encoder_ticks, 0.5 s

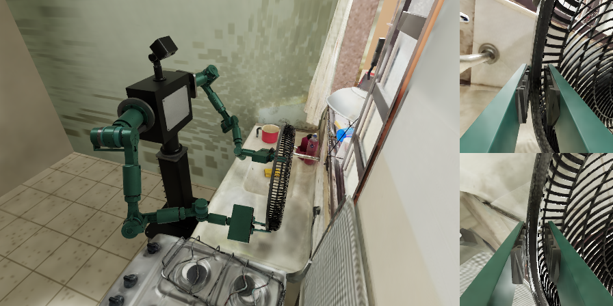R joints -88 62 73 -94 -62 24 -61, 637 -348 130, 99 14 -3, -11 88 47, 17. L joints 47 90 -14 -45 69 62 -140, 624 96 193, 97 -17 15, -20 -94 27, 13. Camera 702 -1007 962, -28 78 -56, 94 34 0
1048,2757,2884,976,1340,2317,1355,17,2587,3071,1890,1540,2834,2750,453,13

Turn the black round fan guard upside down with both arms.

1044,2809,2920,1023,1152,2275,1492,0,2579,3082,1921,1608,2867,2766,386,0
